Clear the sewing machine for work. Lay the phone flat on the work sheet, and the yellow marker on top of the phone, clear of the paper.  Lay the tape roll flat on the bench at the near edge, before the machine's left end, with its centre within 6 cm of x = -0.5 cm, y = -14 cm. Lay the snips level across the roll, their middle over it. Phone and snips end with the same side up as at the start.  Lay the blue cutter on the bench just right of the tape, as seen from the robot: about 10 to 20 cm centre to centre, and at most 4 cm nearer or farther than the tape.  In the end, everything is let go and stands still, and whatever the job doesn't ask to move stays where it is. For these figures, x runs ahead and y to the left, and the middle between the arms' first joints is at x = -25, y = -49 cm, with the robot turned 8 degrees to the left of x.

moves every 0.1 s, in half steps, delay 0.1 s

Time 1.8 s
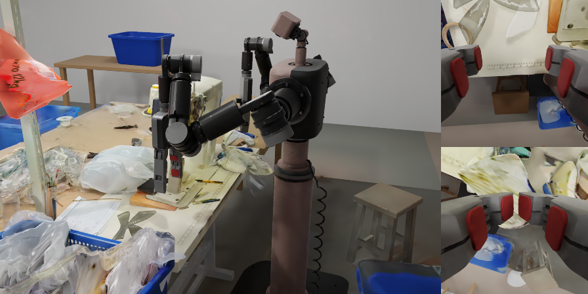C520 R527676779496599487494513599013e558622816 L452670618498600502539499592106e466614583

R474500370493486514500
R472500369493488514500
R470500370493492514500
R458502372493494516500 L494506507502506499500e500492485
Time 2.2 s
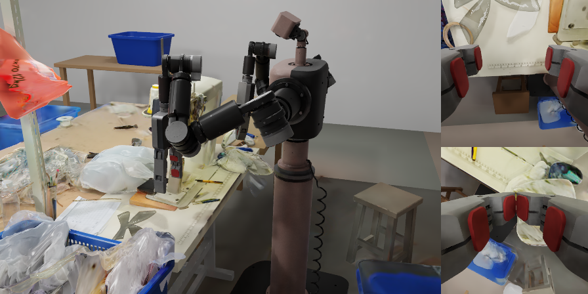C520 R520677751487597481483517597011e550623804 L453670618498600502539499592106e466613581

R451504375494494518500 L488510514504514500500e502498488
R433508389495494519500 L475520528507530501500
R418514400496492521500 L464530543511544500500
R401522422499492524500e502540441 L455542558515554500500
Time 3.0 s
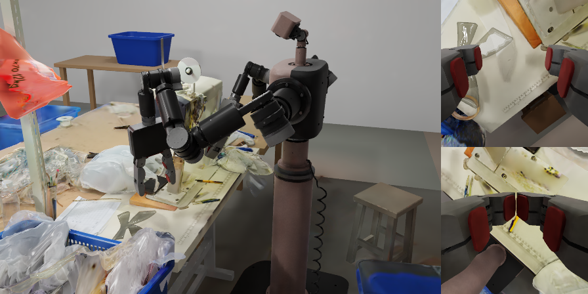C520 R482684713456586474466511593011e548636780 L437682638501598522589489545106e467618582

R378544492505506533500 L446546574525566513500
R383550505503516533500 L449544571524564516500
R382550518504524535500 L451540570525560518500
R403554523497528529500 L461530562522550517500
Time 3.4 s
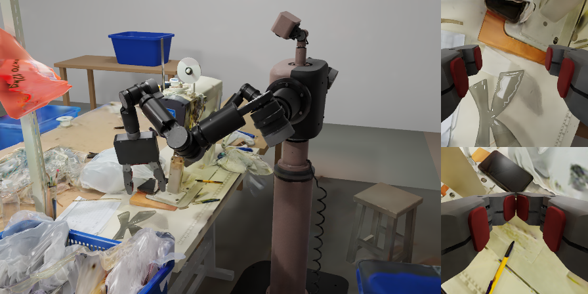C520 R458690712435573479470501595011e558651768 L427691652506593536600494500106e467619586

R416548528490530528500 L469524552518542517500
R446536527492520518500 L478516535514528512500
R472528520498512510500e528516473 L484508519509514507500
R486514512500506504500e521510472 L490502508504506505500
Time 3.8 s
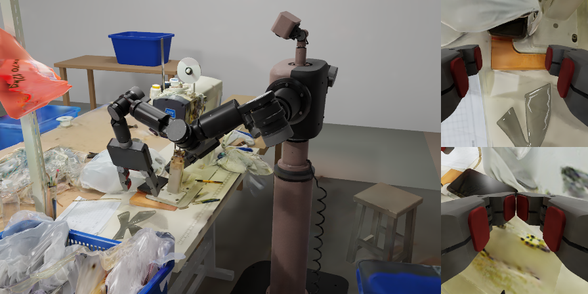C520 R439699716418557490489502599011e568659763 L420697663508588546594509466106e466615593

R500512504 L494500500
R500504504 L495500498e499496509
R500502504 L495500498e499494509
R500502504 L496498500e498492505
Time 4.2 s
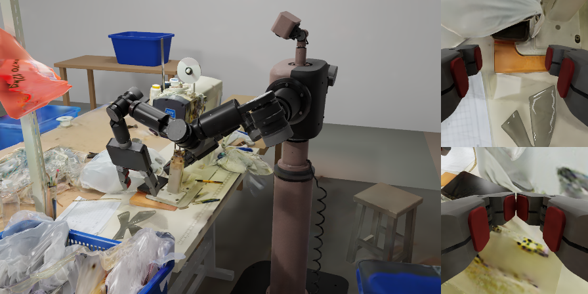C520 R439700716418556491490502599011e570660760 L420697665508588548593510465106e466615594

R500504504 L496500500
R502502504 Le499492507
hold
hold
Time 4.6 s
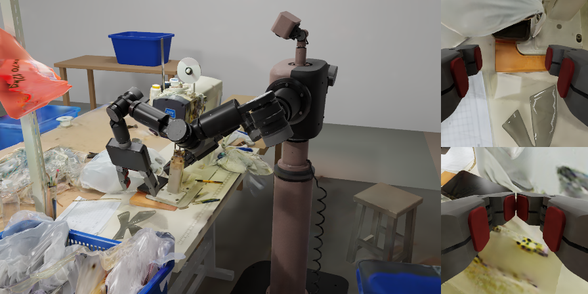C520 R439701717418556491490502599011e570660761 L419697664508588548593511465106e466615594

hold
R495512493498498501500
R490526487497494499500
R484520472499486498500
R478508457500480500500
R478500453501478502500e479484502
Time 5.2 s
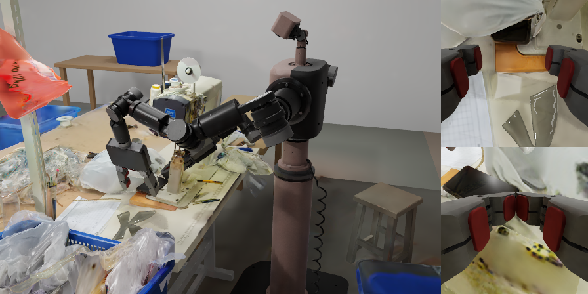C520 R436703711419556483482504598011e568659762 L419697665508588548593511465106e466615594

R479500455500478500500e478482500
R482502462499482498500
R485498469500486500500
R500492494502496499500
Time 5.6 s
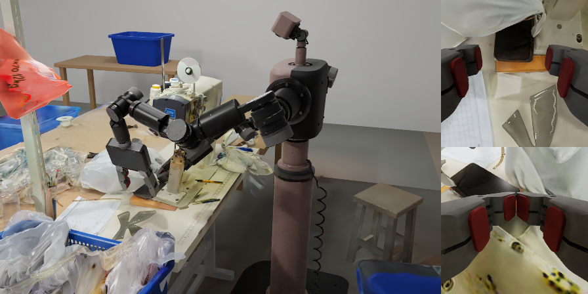C520 R432704703422556473469503595011e564656763 L419697665508588548593511465106e466615594

R514488514501504497500
R529474529501510493500
R542466539502516490500
R532470530501512493500e515508483
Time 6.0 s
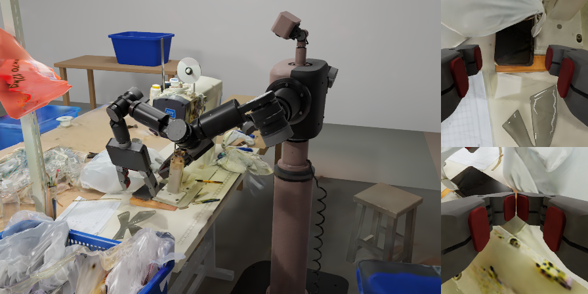C520 R436699707423560476473503596011e563655763 L419697665508588548593511465106e466615594

R520480518500508496500
R511490506
R503498501
hold
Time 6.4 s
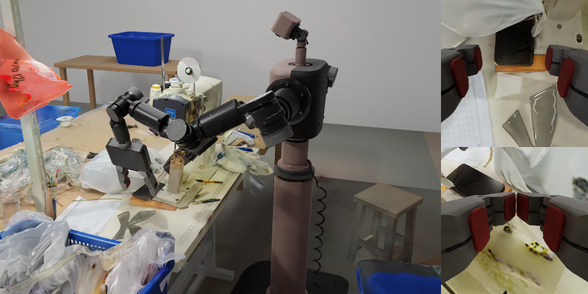C520 R440697711424562481478502597011e565656761 L419697665508588548593511465106e466615594

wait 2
L501506502
L500514506499500498500
L505526511e500498522
L505530517499498498500
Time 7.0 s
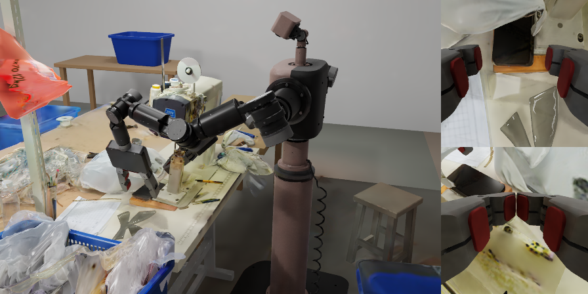C520 R440697711424562481478502597011e565656761 L420699665508588548593510465106e466615595

L505528513
L504520509
L502510506e501494513
L501504502e499492509
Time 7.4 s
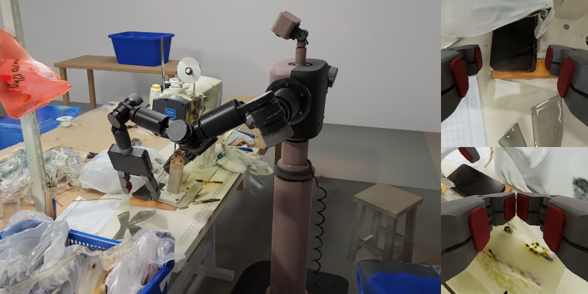C520 R440697711424562481478502597011e565656761 L420704668509587548594509467106e467617597

Le499490509
Le499492507
Le499492507
Le499492507
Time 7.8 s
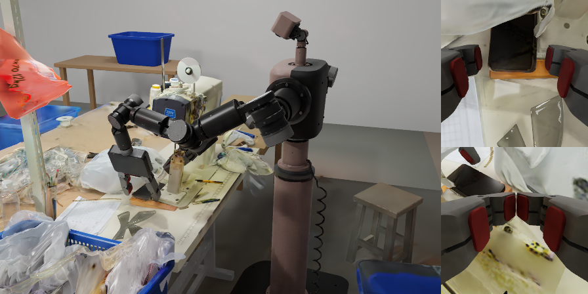C520 R440697711424562481478502597011e565656761 L420704668509588548594509466106e467617598

L500500500499500498460e499492507
L500502500499500498460e499492507
L501504502500500500487
L502506499
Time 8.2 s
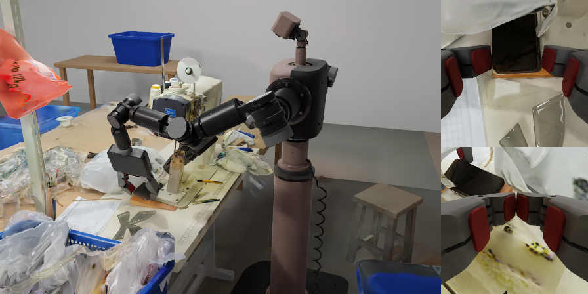C520 R440697711424562481478502597011e565656761 L420704668509588547594509466063e467615599

L501506497
L499504498
hold
hold
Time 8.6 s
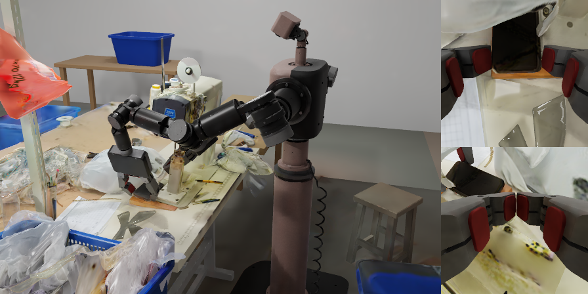C520 R440697711424562481478502597011e565656761 L420705668508588547594509467062e467617598

L498490490
L493480479
L485472452501498502500
L477468429501494502500
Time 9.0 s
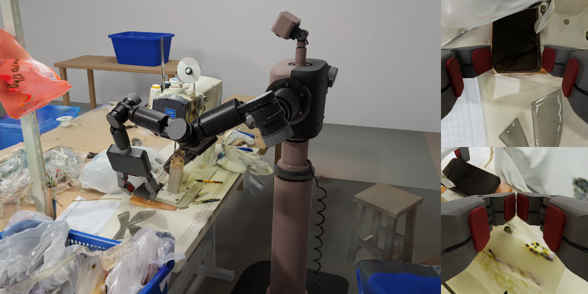C520 R440697711424562481478502597011e565656761 L419703664508588547594509466062e466616596

L477478440501494502500
L485486463
L493494483
L497498497e500506496
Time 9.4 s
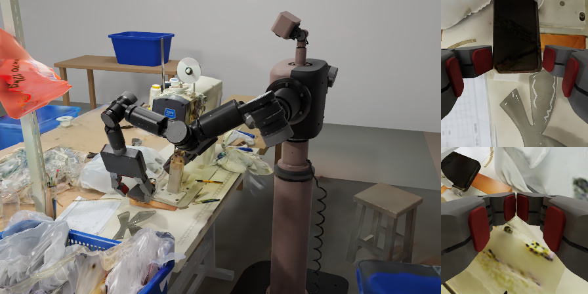C520 R440697711424562481478502597011e565656761 L416699653506588547594510469061e466615589

Le501508497
Le502508495
Le502506495
Le502508495
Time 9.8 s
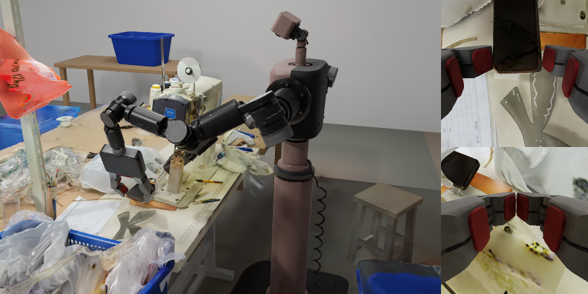C520 R440697711424562481478502597011e565656761 L415699653506588547595510469061e466615589

Le502508495
Le501508493
Le501508493
Le501510493
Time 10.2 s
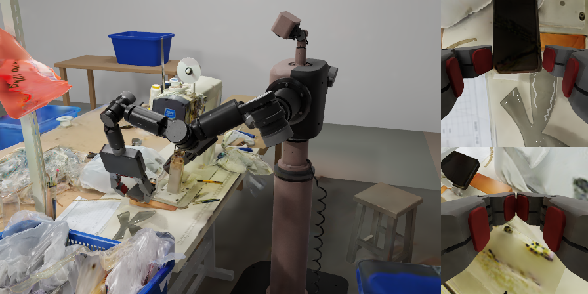C520 R440697711424562481478502597011e565656761 L415699653506588547595510469061e466615589

Le501510493
Le501510493
Le501510491
L497500486496492502500e505522481
L494500470494484500500e507530471
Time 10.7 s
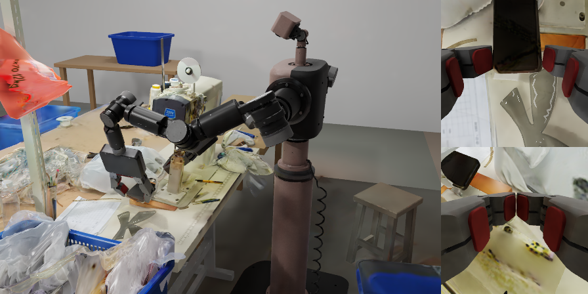C520 R440697711424562481478502597011e565656761 L415698653506588547595510470061e466616588

L487504438487470499500
L477502414481454497500
L470496417487438495500
L465490432495424493500
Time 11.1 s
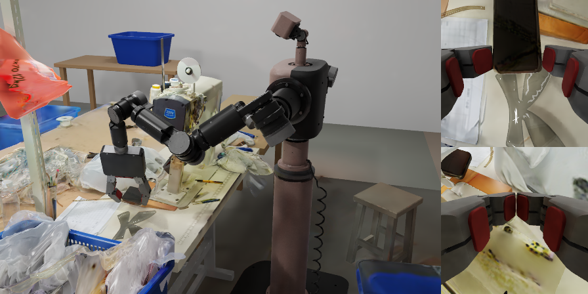C520 R440697711424562481478502597011e565656761 L412698640495592539600506498061e469623580

L458494455500422496500
L454500473504422498500
L450508490507422501500
L446514501508422503500
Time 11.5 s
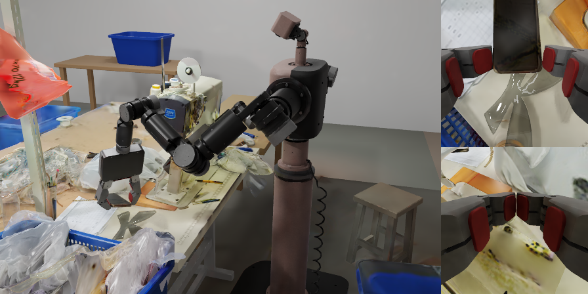C520 R440697711424562481478502597011e565656761 L402697631477592530583502556061e473631577

L444518510510424504500
L442522517514426507500
L450534514512442508500
L458544513509456507500
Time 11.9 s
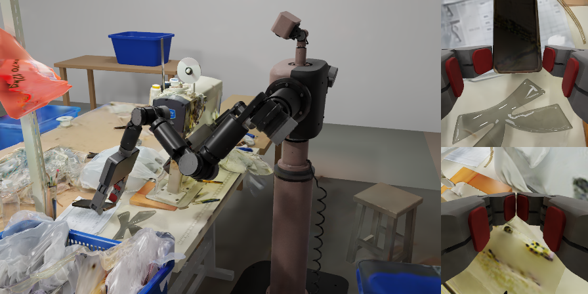C520 R440697711424562481478502597011e565656761 L389701632458589520539498592061e476640585

L476542504505476502500
L491534499
L497518497
L499504498
